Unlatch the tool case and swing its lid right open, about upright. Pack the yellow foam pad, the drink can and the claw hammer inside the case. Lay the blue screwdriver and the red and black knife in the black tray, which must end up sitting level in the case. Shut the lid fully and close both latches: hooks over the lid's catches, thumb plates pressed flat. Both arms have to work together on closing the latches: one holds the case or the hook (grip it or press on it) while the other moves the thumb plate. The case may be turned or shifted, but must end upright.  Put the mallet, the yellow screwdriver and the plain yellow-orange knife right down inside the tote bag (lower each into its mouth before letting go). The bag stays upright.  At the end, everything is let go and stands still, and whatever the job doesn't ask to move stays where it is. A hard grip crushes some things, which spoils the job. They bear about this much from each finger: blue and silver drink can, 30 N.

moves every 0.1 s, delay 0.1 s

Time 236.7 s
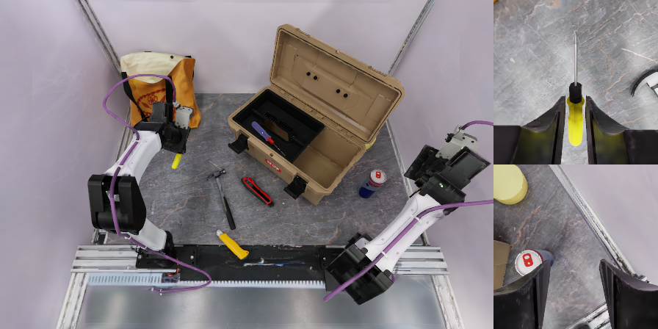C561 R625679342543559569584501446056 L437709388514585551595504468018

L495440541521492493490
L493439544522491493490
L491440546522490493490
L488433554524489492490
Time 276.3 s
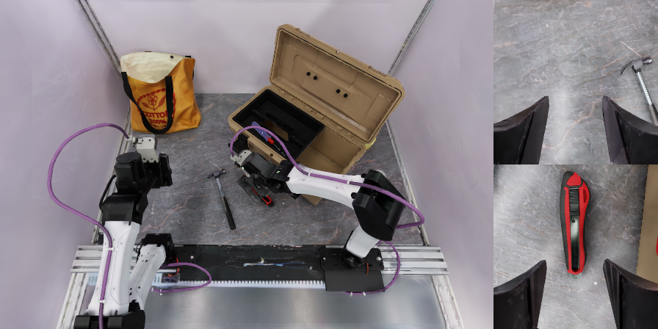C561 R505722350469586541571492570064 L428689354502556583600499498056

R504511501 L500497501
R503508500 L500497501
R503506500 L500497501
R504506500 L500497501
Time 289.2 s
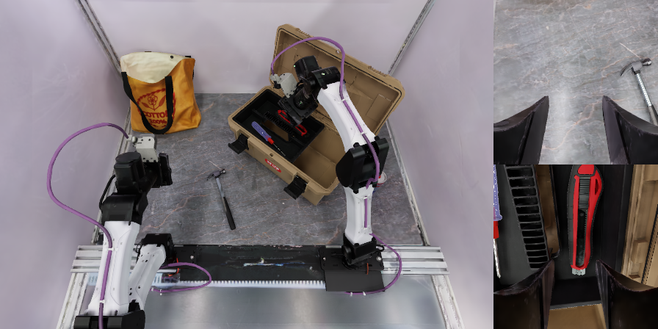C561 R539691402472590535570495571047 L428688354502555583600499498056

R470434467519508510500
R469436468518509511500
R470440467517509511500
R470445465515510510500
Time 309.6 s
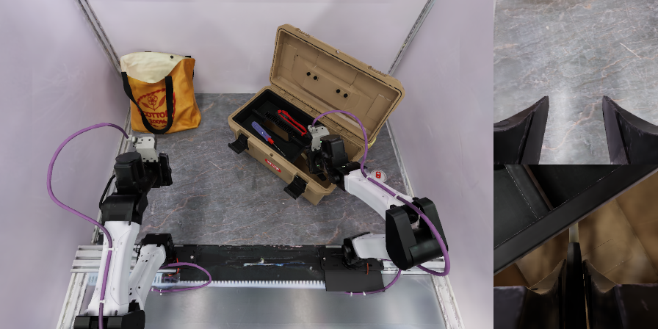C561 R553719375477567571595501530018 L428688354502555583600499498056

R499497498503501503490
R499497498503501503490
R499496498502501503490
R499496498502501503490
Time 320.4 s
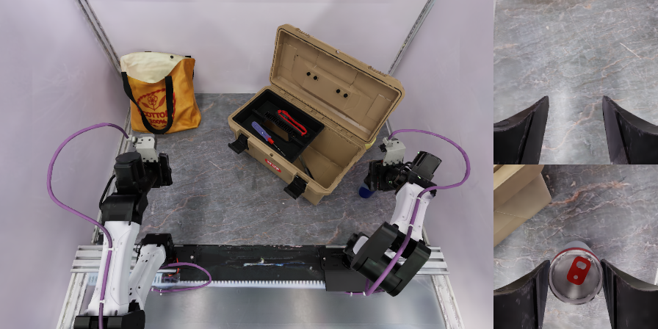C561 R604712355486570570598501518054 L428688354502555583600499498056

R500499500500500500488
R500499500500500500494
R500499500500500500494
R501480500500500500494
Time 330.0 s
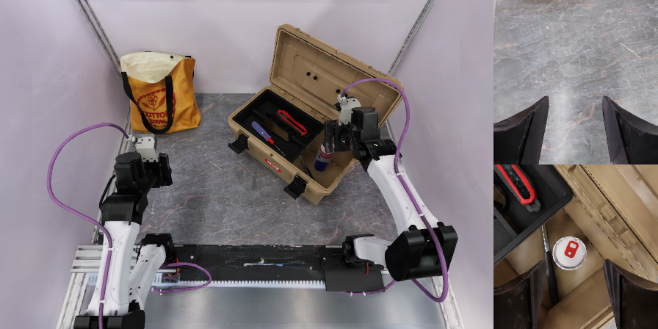C561 R570688378489563577599499516065 L428688354502555583600499498056

R531492474501506495500
R533497474499506497500
R540497471500507498500
R529496475500504499500
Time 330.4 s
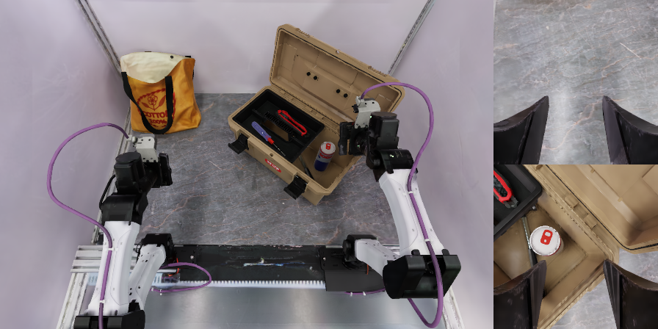C561 R581682373498559581600494507065 L428688354502555583600499498056

R526496477500502500494
R527500480498501502494
R534502480498502504494
R528501483498501503500
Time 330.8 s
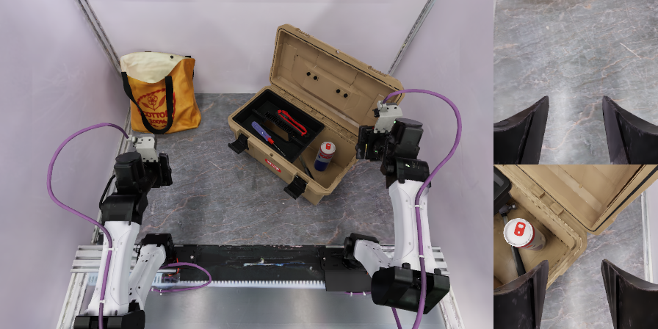C561 R595680366506557582600495496059 L428688354502555583600499498056

R523502491499499504494
R523504498500497505494
R532506503500499507491
R527503504500499505494
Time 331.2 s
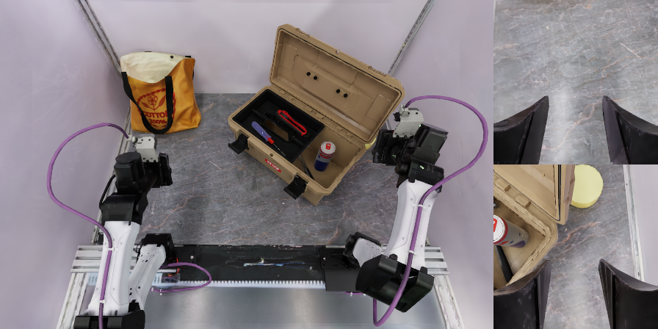C561 R604681363507557582600498493053 L428688354502555583600499498056

R522505514501498505488
R519504522502498505489
R524503528504500505492
R523500525504501504500
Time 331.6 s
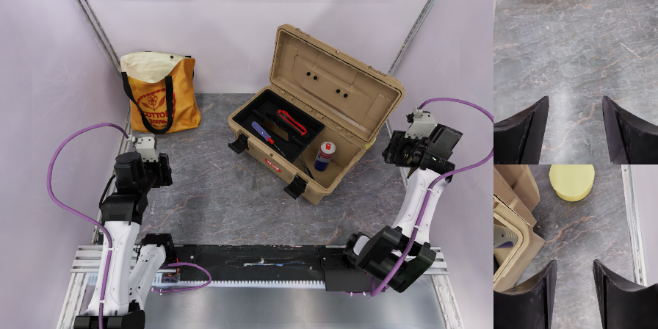C561 R612688366504562578599506490040 L428688354502555583600499498056

R522503528504501504489
R520504530504502505494
R523506536503503506492
R519504529503503506500
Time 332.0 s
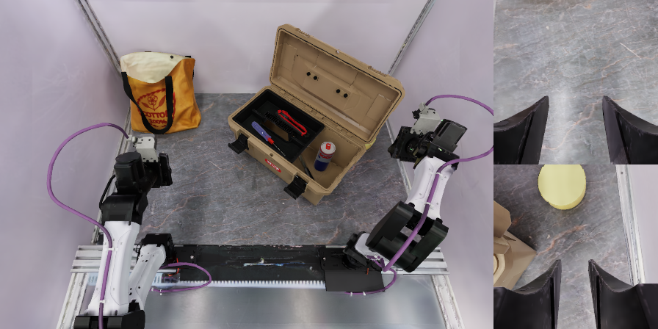C561 R619694373502564577599510488031 L428688354502555583600499498056

R517505530503503506494
R516505532503504507489
R518508538503504508490
R514507533502504507494
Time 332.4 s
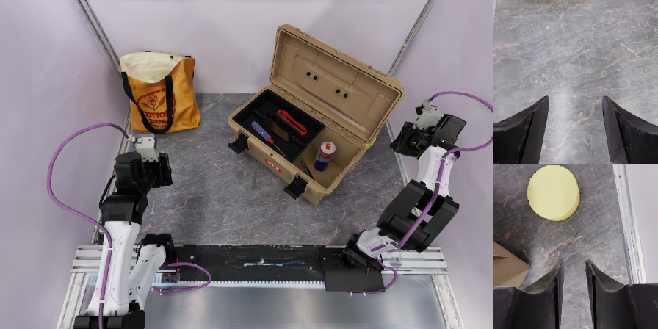C561 R625700381501565576598516485022 L428688354502555583600499498056

R511510532501503507490
R509509534502503507494
R511510542502503507493
R507510535501503507500
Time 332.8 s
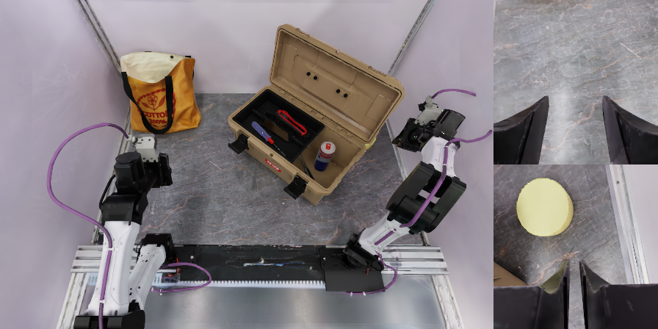C561 R631707391499567574595523480011 L428688354502555583600499498056

R501512535500503507500
R498512535500503507500
R497514542501503507500
R498511533501503505500
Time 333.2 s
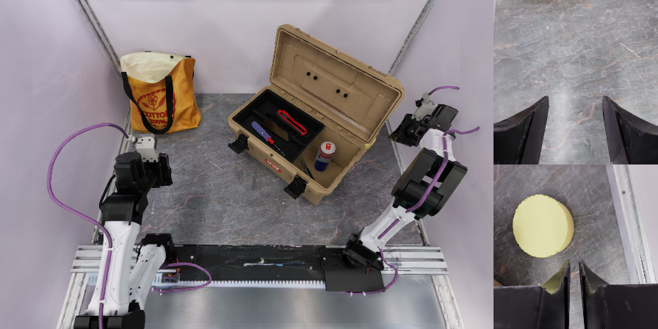C561 R631713399496568573593528479009 L428688354502555583600499498056

R485510525500504505500
R473504519500504505500
R465501520501504505500
R460504512500503505500
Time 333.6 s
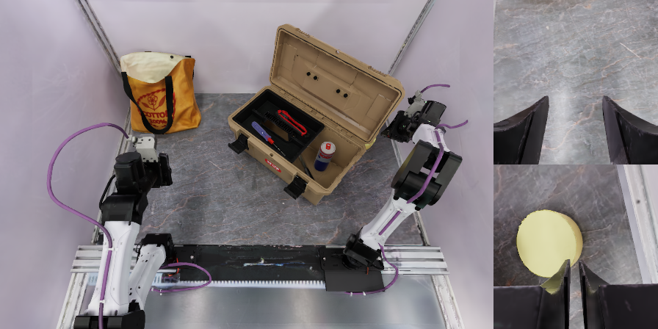C561 R627718406494569572592532477009 L428688354502555583600499498056

R463506502499504505500
R471504496498504504500
R480494497500504502500
R488489501503504500500
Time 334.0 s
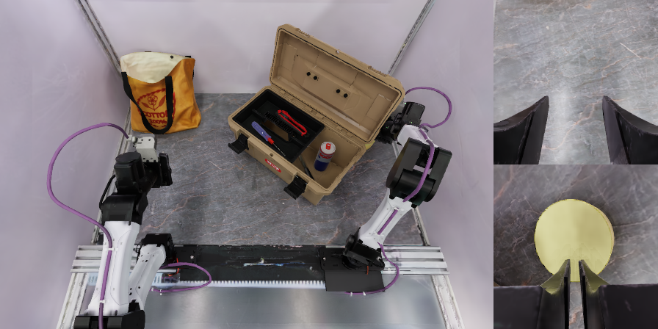C561 R616724407491572569590536475009 L428688354502555583600499498056

R493490502505503499500
R494494501504502499500
R495497501503502500500
R495496502503502500500
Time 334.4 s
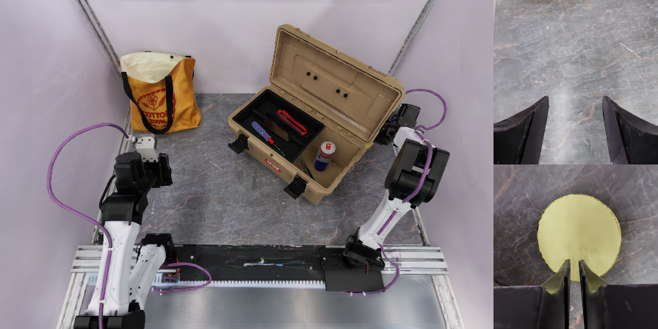C561 R614725407492571570589536474009 L428688354502555583600499498056

R494497503503501500500
R494499502
R494499502
R495498501
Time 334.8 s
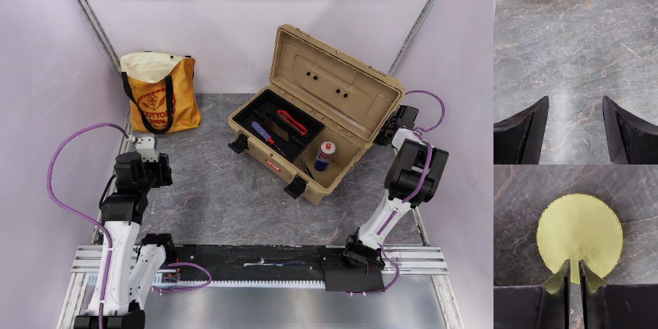C561 R613726407492570571589536474009 L428688354502555583600499498056

R495497501
R496497500
R496496500
R496497500
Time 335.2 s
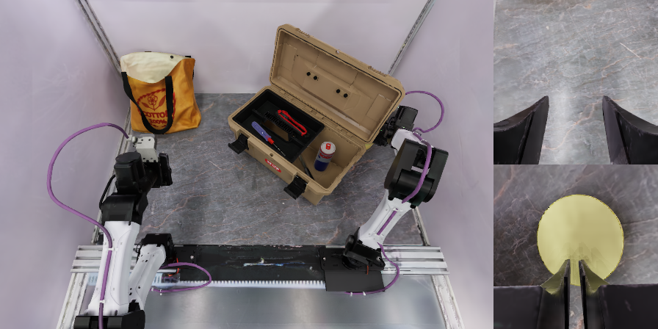C561 R613726407492570571590536474009 L428688354502555583600499498056

R496497500
R496497500
R497496500
R499495500
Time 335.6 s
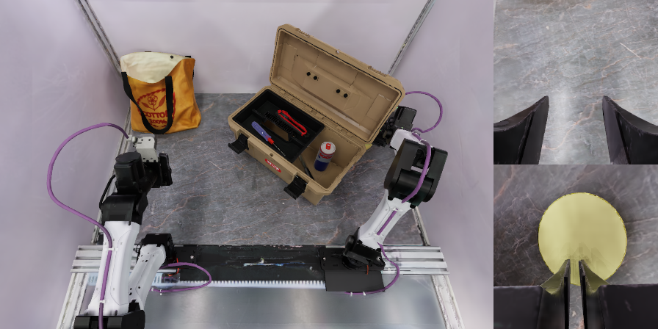C561 R612727407492570571589537474009 L428688354502555583600499498056

R500494500
R501494501
R500495501
R501497500
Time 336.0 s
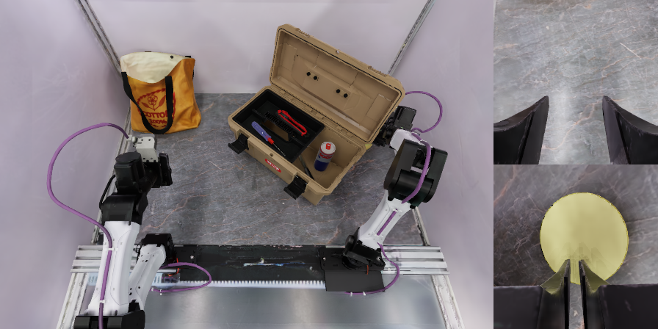C561 R612726407492570571589537473009 L428688354502555583600499498056

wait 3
R500505499
R500509498
R500511497
R500512497
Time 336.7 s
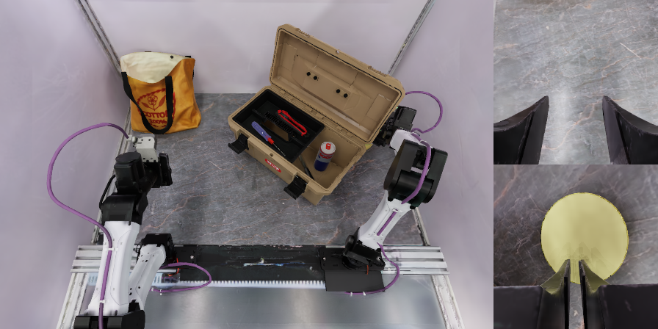C561 R612727407493570571589537473009 L428688354502555583600499498056

R500512498
R501513497
R500514496
R501514496
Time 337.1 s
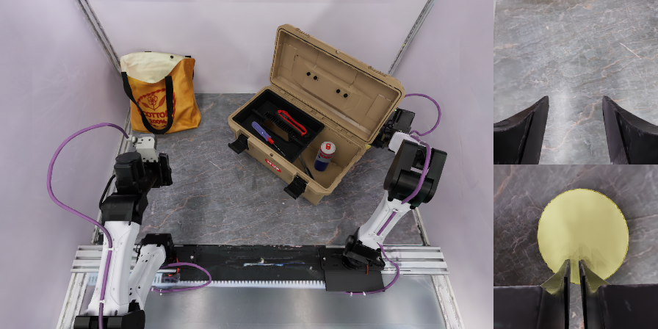C561 R612728407493569572589537474009 L428688354502555583600499498056

R501513496
R501511496
R500511496
R500511496
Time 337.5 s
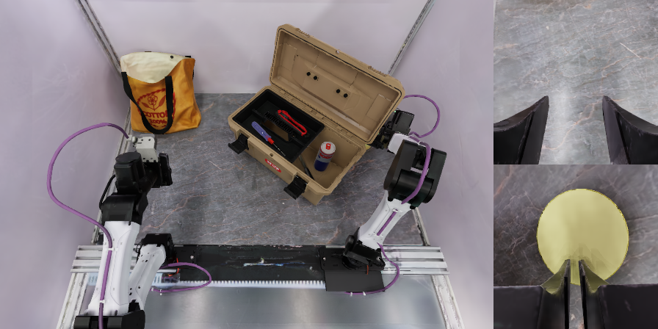C561 R612729407493568573589536474009 L428688354502555583600499498056

R500511496
R500511496
R500511496
R500510496
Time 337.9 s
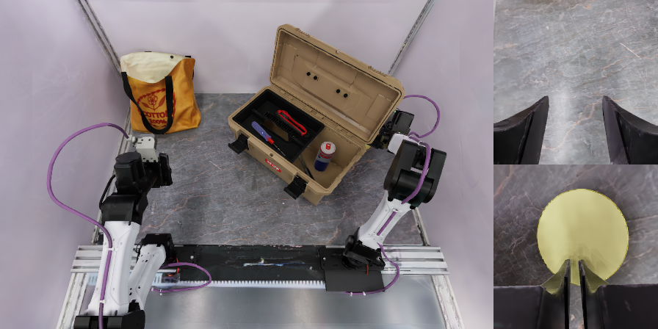C561 R612729407493568573589536474009 L428688354502555583600499498056

R499510496
R499510496
R498510496
R498509496
R498509496
R498509496
R499509496
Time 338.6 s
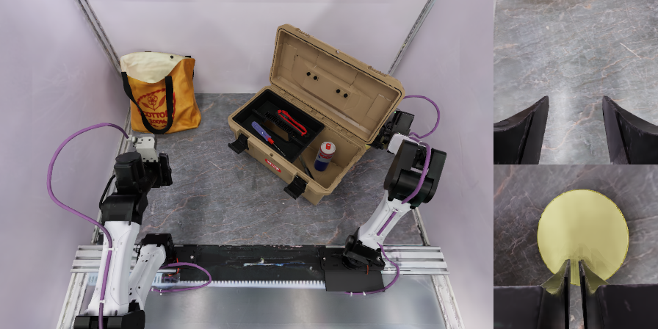C561 R612729407493567574589537475009 L428688354502555583600499498056

R500509496
R500508496497501500500
R499508496497501500500
R500508496497501500500
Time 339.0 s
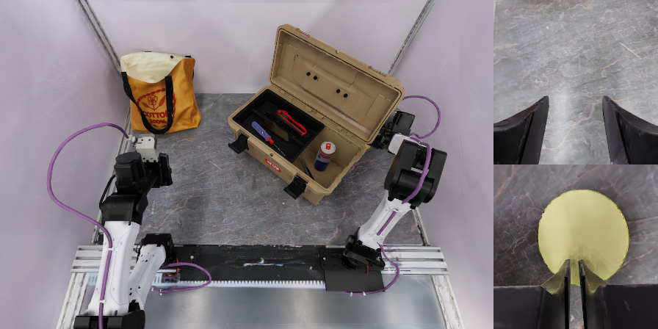C561 R612729407492567574589538475009 L428688354502555583600499498056

R500508496497501500500
R500508496497501500500
R498509490497501500500
R496509485497501500500
R495509479496501500500
R494510474495501500500
R493511470493501501500
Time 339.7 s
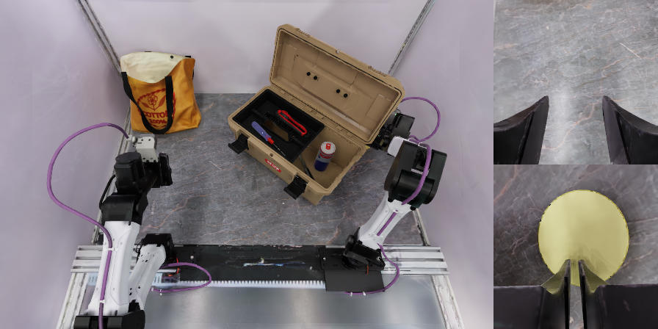C561 R612729406493564577590538477009 L428688354502555583600499498056

R491514467492501501500
R490516466491500502500
R491517467490500502500
R491517468490501503500
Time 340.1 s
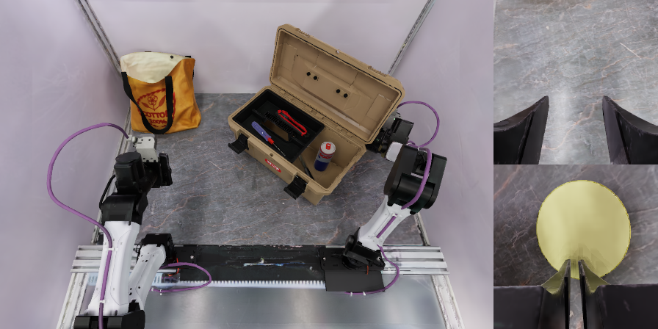C561 R610729403494562578590537478009 L428688354502555583600499498056

R493517471489501503500
R493518470489501503500
R493519471488501503500
R493520469488501503500
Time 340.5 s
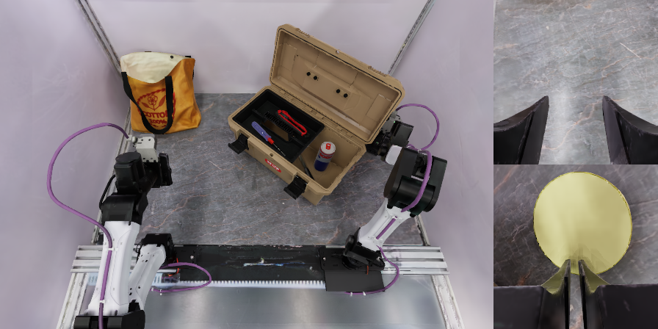C561 R609729401493561579591537479009 L428688354502555583600499498056

R493520468488501503500
R494520471488501503500
R495519474489501502500
R496518478489502502500
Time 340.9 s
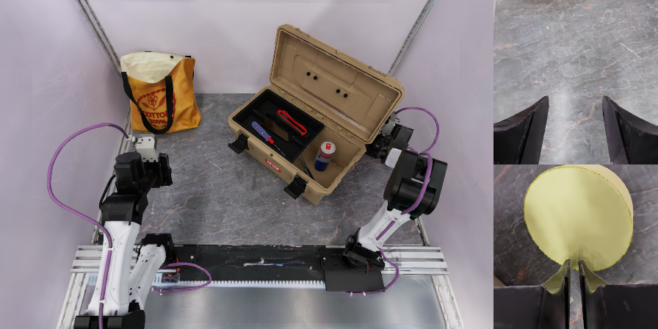C561 R608729398492561578590538479009 L428688354502555583600499498056

R497517479489502501500
R498516481490502501500
R499513484491502500500
R501509488493502499500
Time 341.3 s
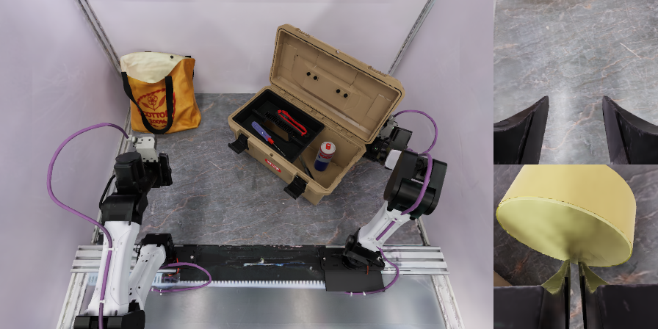C561 R607734394491567574589539477009 L428688354502555583600499498056

R504495500
R504491503
R504491503
R504492503
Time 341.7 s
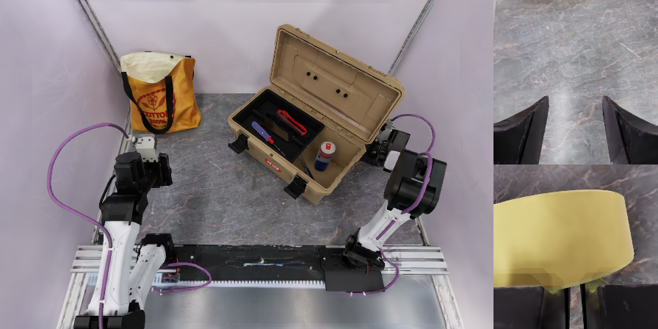C561 R606736391491570571589538474009 L428688354502555583600499498056

R503492504
R502492504
R501492505503500499500
R501492506503500500500
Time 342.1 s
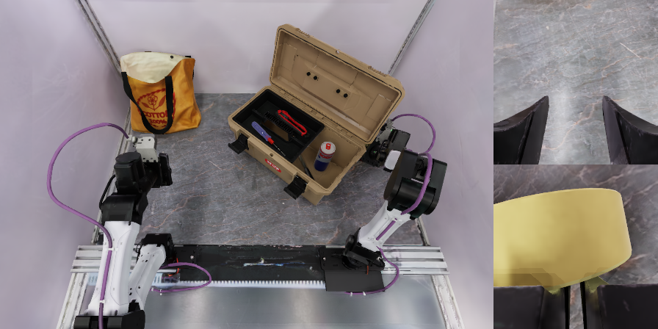C561 R607736390493572569589536472009 L428688354502555583600499498056

R501492507504500500500
R501492507504499500500
R500492507504499500500
R501484494504501500500
R502476481504502501500
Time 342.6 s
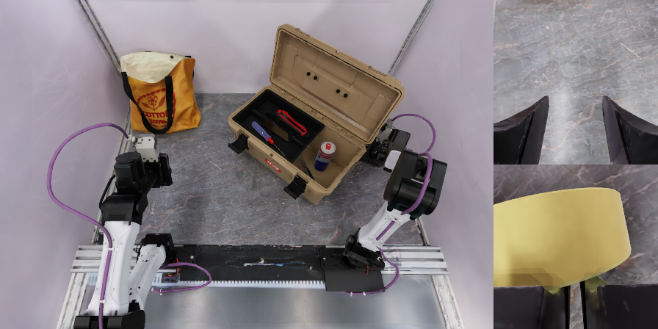C561 R607736391493572569589536472009 L428688354502555583600499498056

R510477468503506503500
R517489457500510506500
R520505454496512509500
R518515452494515513500
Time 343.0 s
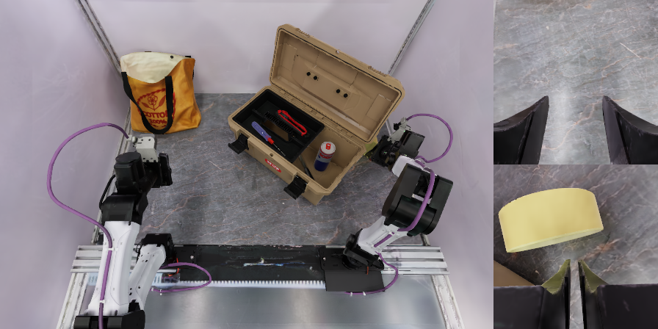C561 R615725383502566575587536466009 L428688354502555583600499498056

R515515452494516514500
R508511461496514514500
R506506461497516514500
R504503460498519515500
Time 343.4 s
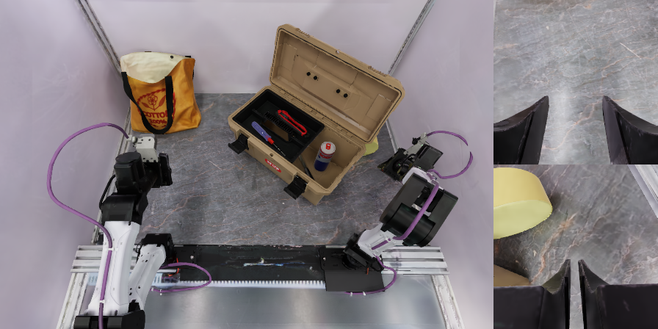C561 R623725373509568573579540453009 L428688354502555583600499498056

R499501454497522517509
R496498452497525518509
R489495456497525519518
R483496457496526520512
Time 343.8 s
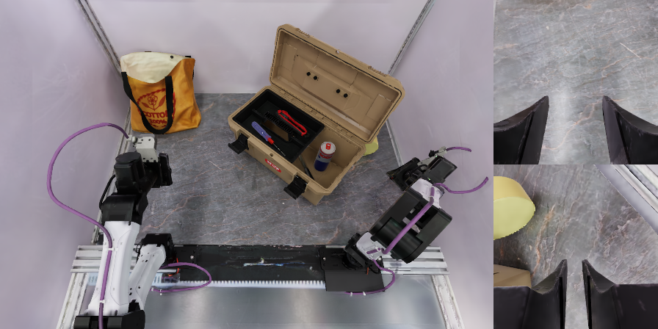C561 R626719360520568571561548437020 L428688354502555583600499498056

R479497459495527521519
R475498460494528522511
R472497465493529522518
R470496468492529523511
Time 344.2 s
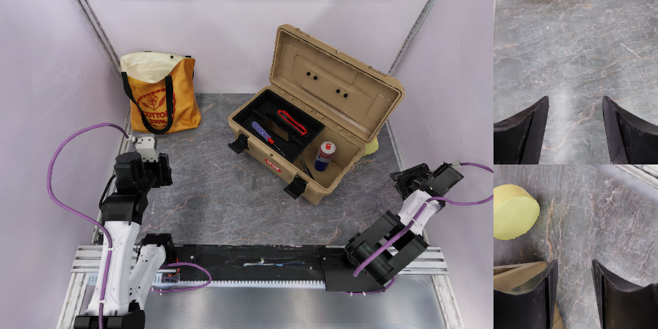C561 R623712352528568568543554428039 L428688354502555583600499498056

R471494482490530524518
R473489495490529524511
R480488515490529522519
R488493525489531522512
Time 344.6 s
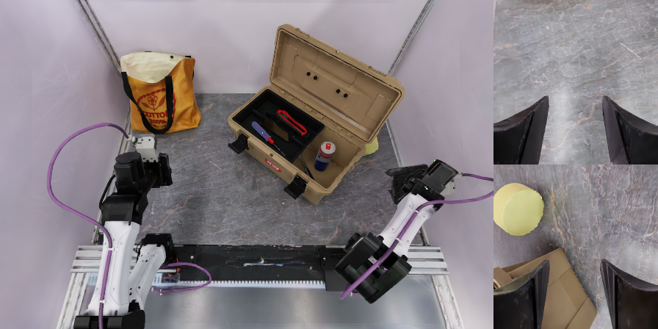C561 R615704349531575558517556419059 L428688354502555583600499498056

R496503532487531522519
R502510535485530522511
R504513526487525517508
R504511527487520516500
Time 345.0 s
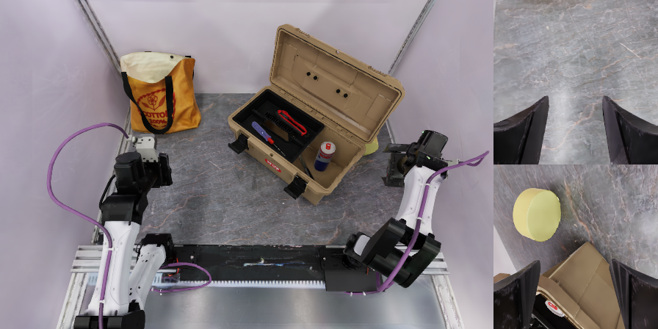C561 R613701361526585545489549414079 L428688354502555583600499498056

R503507529487515515500
R503507534486512516500
R501514536483505517500
R497517533481499519500
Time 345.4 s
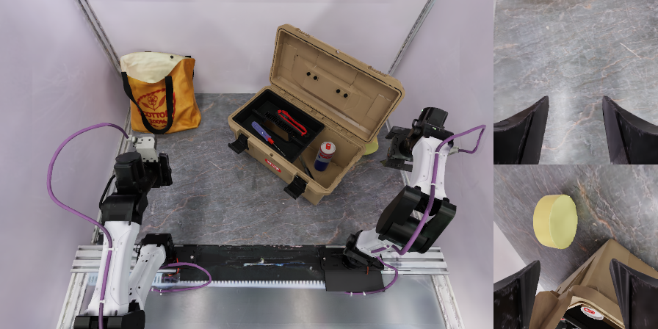C561 R617699375520592535472539413079 L428688354502555583600499498056

R494516523483497517500
R491517520483491518500
R487518515482486518500
R487516509485487515500
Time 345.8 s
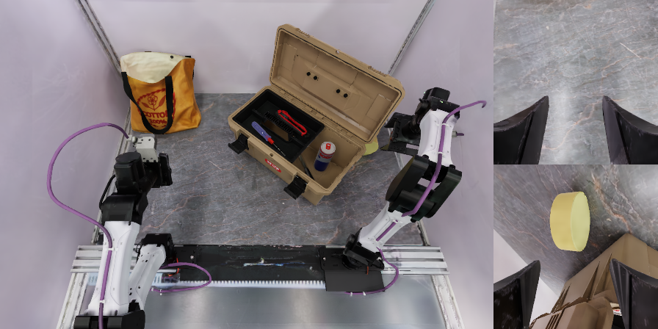C561 R619699385508596528471529409079 L428688354502555583600499498056

R487520509485484515500
R490522504485483514500
R491518503487485513500
R495523502490489509500
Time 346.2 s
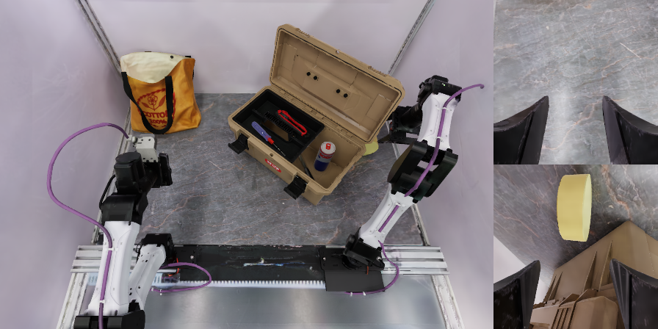C561 R616699393494598520482519403079 L428688354502555583600499498056

R498527497491494506500
R500526497492497504500
R500524499493499503500
R501524500494500503500
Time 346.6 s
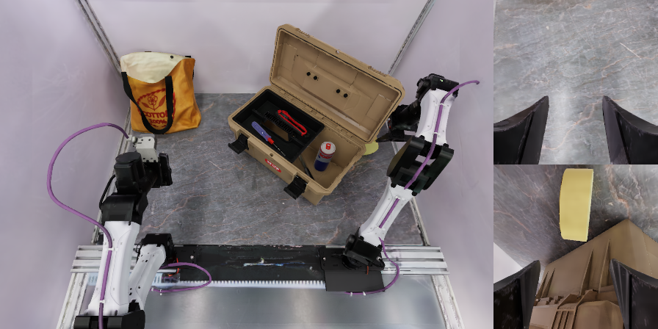C561 R615702394488598517489515402079 L428688354502555583600499498056

R501525502494500502500
R501526503494500502500
R501526503494500502500
R502524502495500502500
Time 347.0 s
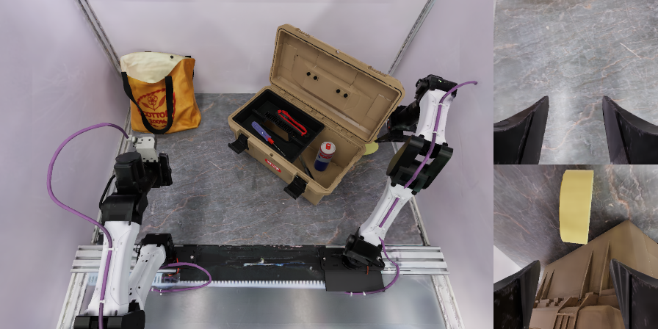C561 R615704395487598516489514402079 L428688354502555583600499498056

R502521501495500501500
R502518500495500501500
R502518500495500501500
R503518500495501501500
R503518500495501501500
